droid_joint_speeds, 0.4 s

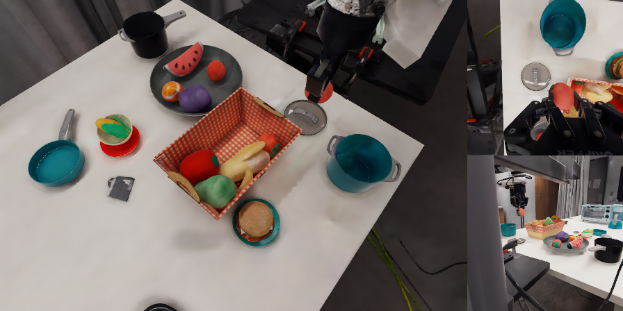R joints 1 1 7 -146 2 147 98, 454 69 183, 1 2 -100, 100 -2 1, 39. Camera 811 119 550, -37 -26 -89, -56 83 0

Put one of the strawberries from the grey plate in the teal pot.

[0.20, 0.22, 0.07, 0.15, -0.09, 0.06, 0.43, 1.00]
